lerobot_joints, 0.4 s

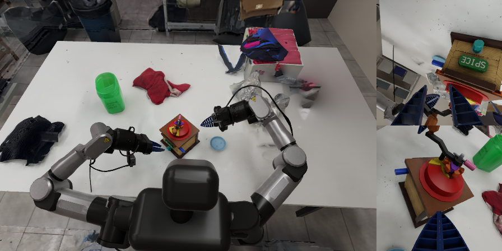R joints -87 -67 63 -70 36 -74 -11, 456 -76 177, -2 83 -56, 85 31 42, 0. L joints -29 88 0 -125 -55 -61 91, 323 122 172, 19 -74 -64, 72 55 -42, 33. Camera -130 -32 1051, 55 3 -83, 5 -100 0
{"right_j1.pos": -87.3, "right_j2.pos": -67.2, "right_j3.pos": 62.7, "right_j4.pos": -70.3, "right_j5.pos": 36.2, "right_j6.pos": -73.8, "right_j7.pos": -11.4, "right_grip.pos": 0, "left_j1.pos": -29.0, "left_j2.pos": 88.0, "left_j3.pos": -0.3, "left_j4.pos": -124.7, "left_j5.pos": -54.8, "left_j6.pos": -61.4, "left_j7.pos": 91.0, "left_grip.pos": 32}

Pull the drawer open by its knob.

{"right_j1.pos": -89.3, "right_j2.pos": -67.8, "right_j3.pos": 66.3, "right_j4.pos": -70.3, "right_j5.pos": 33.7, "right_j6.pos": -72.9, "right_j7.pos": -12.7, "right_grip.pos": 0, "left_j1.pos": -29.8, "left_j2.pos": 84.9, "left_j3.pos": -5.8, "left_j4.pos": -121.0, "left_j5.pos": -55.5, "left_j6.pos": -62.8, "left_j7.pos": 92.5, "left_grip.pos": 33}
